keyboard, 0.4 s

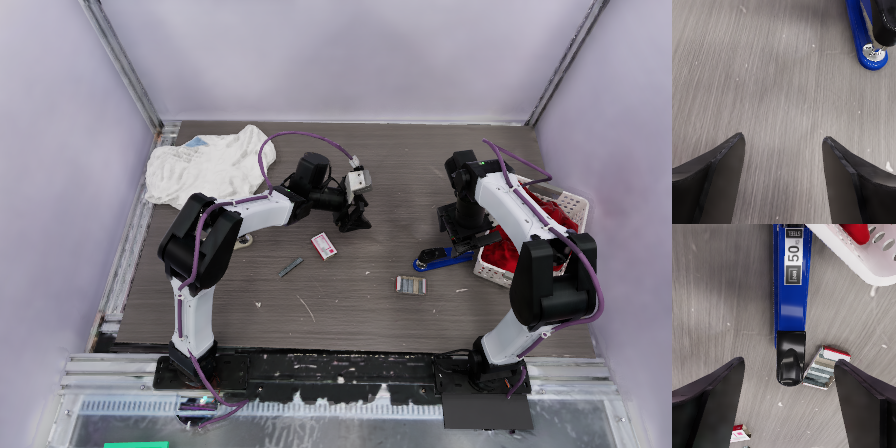R 262 845 447, 20 98 4, 25 -1 -97, 68. L 66 851 527, 91 40 10, 11 -1 -99, 56. Camera 948, -1 86 50, 100 1 0

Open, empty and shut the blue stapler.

R> a3 f31 s2 L> x1
